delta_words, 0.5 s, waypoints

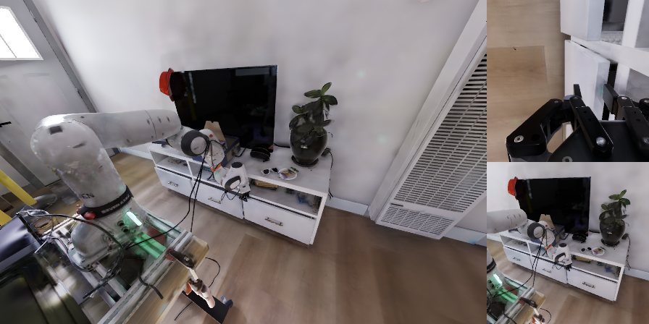R -35 846 822, 13 98 14, 45 -19 87, 34. Camera 1121, -4 54 84, 100 7 0

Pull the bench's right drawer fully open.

R up 1 near 1 tipaway 0 open 1
